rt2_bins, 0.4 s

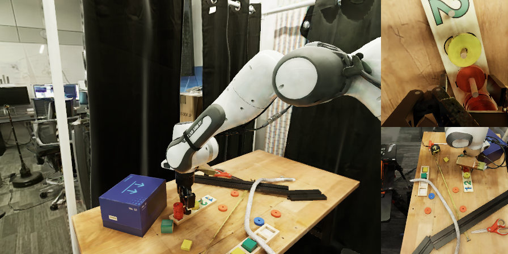R 683 -6 27, 0 0 -100, -93 37 0, 52. Camera 143 480 537, 70 -67 -24, -70 -71 -2

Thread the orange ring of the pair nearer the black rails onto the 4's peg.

0 126 130 142 129 128 128 94
